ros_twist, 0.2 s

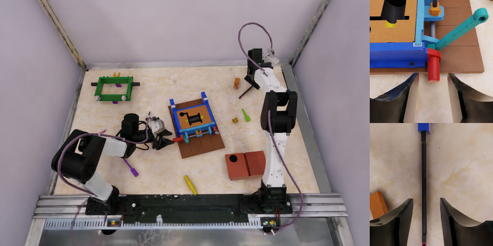R 574 -345 54, 52 -42 -75, -72 -69 -11, 36. L 273 70 60, 23 -93 -27, -97 -25 1, 39. Camera -159 -17 945, 49 3 -87, 0 -100 -3

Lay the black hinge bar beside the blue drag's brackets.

right_twist: {linear: {x: 0.078, y: -0.057, z: -0.010}, angular: {x: -0.36, y: -0.12, z: 0.03}}
right_gripper: {position: 0.037}
left_twist: {linear: {x: 0.000, y: 0.000, z: 0.000}, angular: {x: 0.00, y: 0.00, z: 0.00}}
left_gripper: {position: 0.040}
